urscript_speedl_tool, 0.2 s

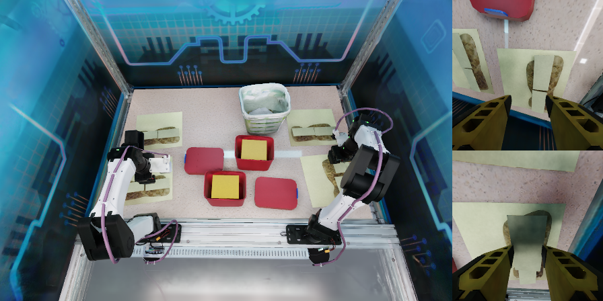R 442 919 441, 1 100 4, 99 -2 11, 41. L -329 857 377, -2 98 21, 13 21 -97, 53. Camera 975, -3 88 48, 100 4 0

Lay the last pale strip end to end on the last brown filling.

speedl(in_tool([0.000, -0.005, 0.008, 0.02, -0.02, -0.01]), a=5) # right
rq_move(160) # right
speedl(in_tool([0.000, 0.000, 0.000, 0.00, 0.00, 0.00]), a=5) # left
rq_move(107) # left
